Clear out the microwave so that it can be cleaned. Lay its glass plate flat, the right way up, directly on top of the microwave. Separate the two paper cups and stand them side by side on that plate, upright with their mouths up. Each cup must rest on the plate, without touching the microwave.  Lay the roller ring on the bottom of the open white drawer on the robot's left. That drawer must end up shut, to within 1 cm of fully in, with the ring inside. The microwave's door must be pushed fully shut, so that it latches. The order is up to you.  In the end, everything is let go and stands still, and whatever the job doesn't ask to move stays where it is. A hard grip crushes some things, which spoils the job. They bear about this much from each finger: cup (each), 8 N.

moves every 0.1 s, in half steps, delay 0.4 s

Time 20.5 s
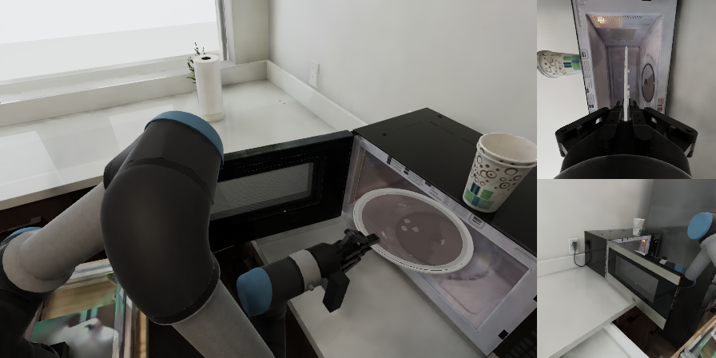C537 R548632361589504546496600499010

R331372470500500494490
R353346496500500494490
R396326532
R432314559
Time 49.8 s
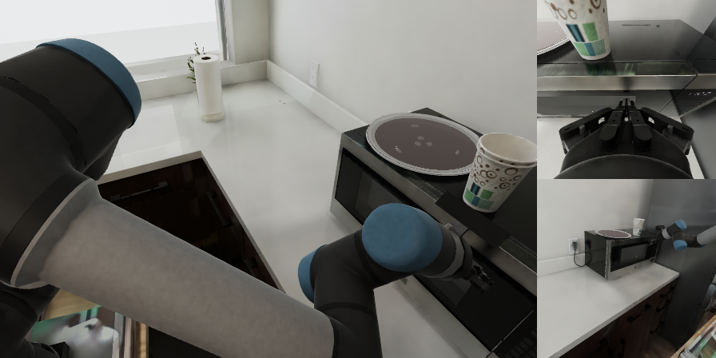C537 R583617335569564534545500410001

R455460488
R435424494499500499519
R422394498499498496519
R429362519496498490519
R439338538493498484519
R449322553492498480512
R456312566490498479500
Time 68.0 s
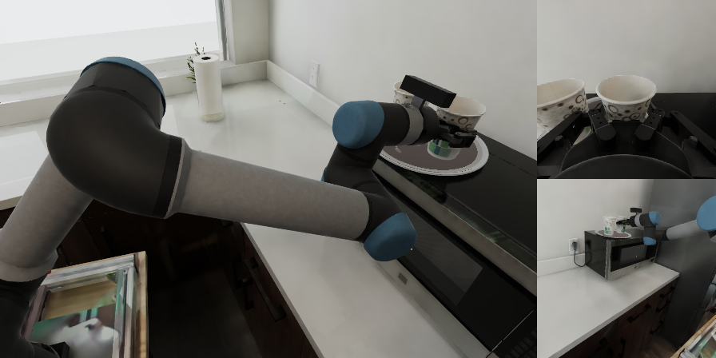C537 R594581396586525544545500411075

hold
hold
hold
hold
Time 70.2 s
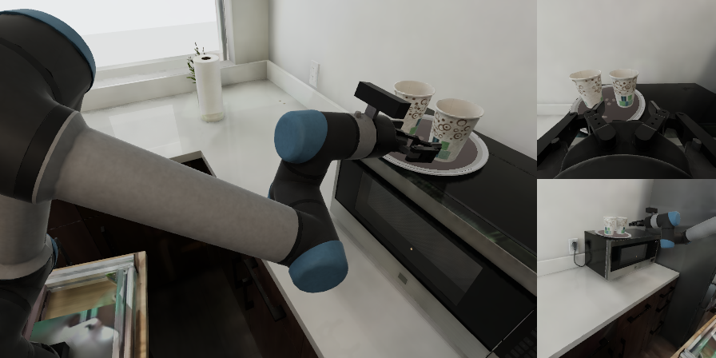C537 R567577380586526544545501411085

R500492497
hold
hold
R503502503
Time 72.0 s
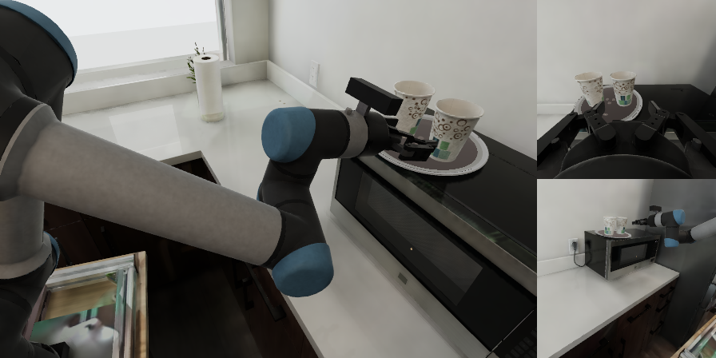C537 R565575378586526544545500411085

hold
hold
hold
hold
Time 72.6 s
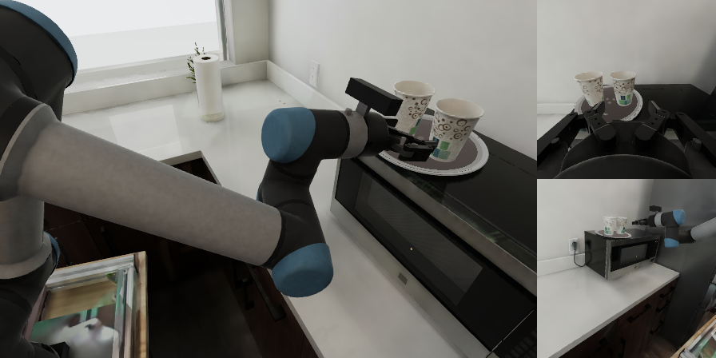C537 R564575378586526544545500411085

done
